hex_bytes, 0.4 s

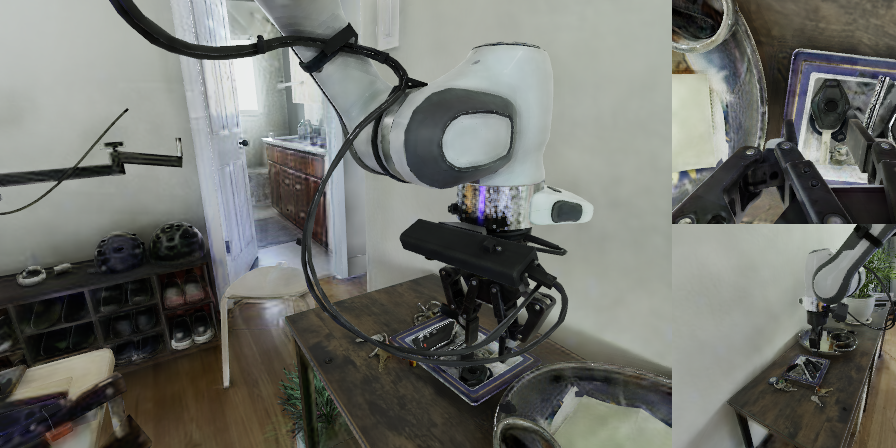R 180 301 394, 2 100 0, -60 1 80, 42. Camera 376, -2 31 95, 100 5 0

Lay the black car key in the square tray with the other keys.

7FF7FF6C08077FA802000
